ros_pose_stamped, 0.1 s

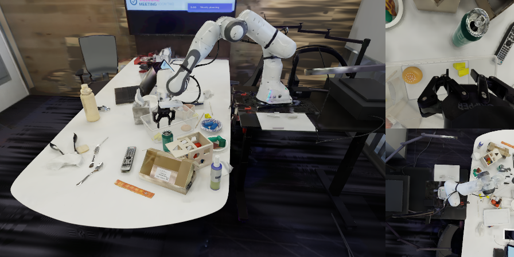R 657 229 89, 3 24 -97, 85 51 15, 69. Camera 416 1377 838, 5 -83 -55, -100 -5 0
pose: {position: {x: 0.6573, y: 0.2286, z: 0.0894}, orientation: {x: -0.484, y: -0.867, z: -0.112, w: 0.044}}
gripper: {position: 0.0687}

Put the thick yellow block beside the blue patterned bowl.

pose: {position: {x: 0.6691, y: 0.2284, z: 0.0733}, orientation: {x: -0.489, y: -0.863, z: -0.118, w: 0.042}}
